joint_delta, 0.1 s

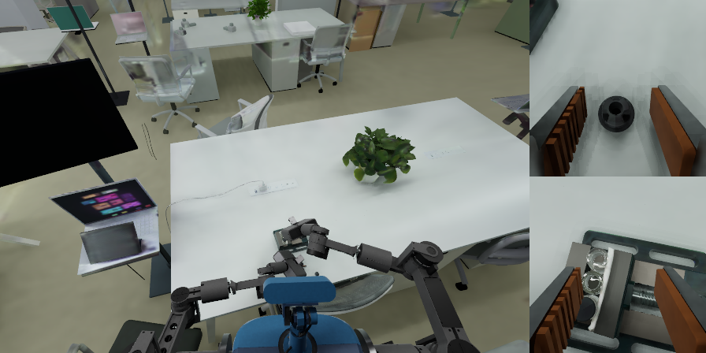R joints 21 86 -72 -116 -63 -131, 531 -53 124, 50 27 -82, 44 -90 -3, 34. L joints 1 95 -74 -46 46 -30, 404 -103 20, 36 -60 -72, -86 -52 0, 31. Camera -41 78 1137, 67 -2 -75, -3 -100 0

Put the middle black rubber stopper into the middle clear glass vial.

R500500500500500500499 L502500501501499502499
